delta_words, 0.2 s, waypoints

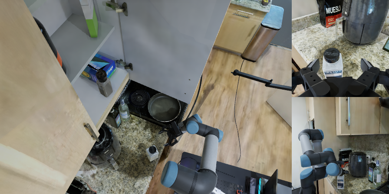R 113 1377 459, -80 50 -31, -37 -1 93, 85. Camera 1603, 0 86 50, 100 0 0

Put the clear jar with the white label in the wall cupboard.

R right 26 down 45 near 3 tipnear 1 ccw 6 open 1
